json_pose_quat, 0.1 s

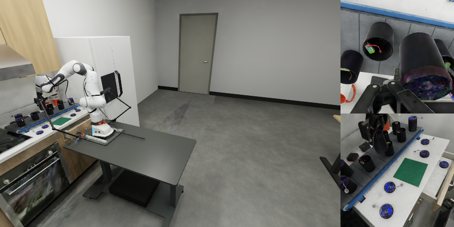R 602 133 390, 35 9 -93, -20 98 1, 62. Camera -1264 1089 1081, 33 -83 -45, -93 -37 0
{"arm": {"position": [0.602, 0.133, 0.390], "rotation": [0.181, -0.099, 0.978, 0.025], "gripper": 0.062}}

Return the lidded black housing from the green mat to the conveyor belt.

{"arm": {"position": [0.659, 0.135, 0.389], "rotation": [0.178, -0.120, 0.977, 0.021], "gripper": 0.023}}
